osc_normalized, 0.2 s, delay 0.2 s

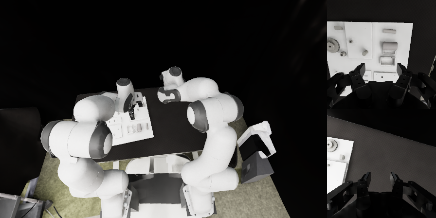R 641 -104 183, 32 11 -94, 33 -94 0, 44. L 469 148 177, 2 2 -100, -98 -18 -2, 69. Camera -175 -33 1194, 55 -3 -83, -6 -100 -1

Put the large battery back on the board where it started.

[0.000, 0.000, 0.000, 0.000, 0.000, 0.000, -0.04, 0.002, -0.002, 0.002, 0.000, 0.000, 0.000, -0.63]
